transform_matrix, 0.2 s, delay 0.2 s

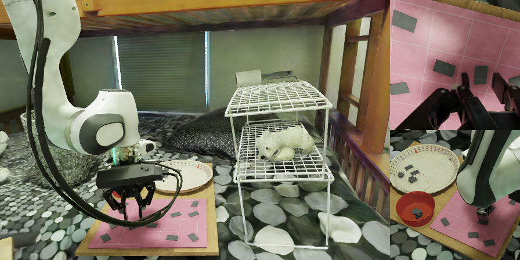R 398 116 58, 2 0 -100, -93 36 -1, 36. Camera 225 -512 488, 50 82 -29, 85 -53 -4
matrix: -0.360 -0.933 0.017 0.398 -0.933 0.360 0.004 0.116 -0.010 -0.014 -1.000 0.058; gripper: 0.036

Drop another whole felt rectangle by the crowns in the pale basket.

matrix: -0.352 -0.936 0.007 0.398 -0.936 0.352 0.007 0.122 -0.009 -0.004 -1.000 0.033
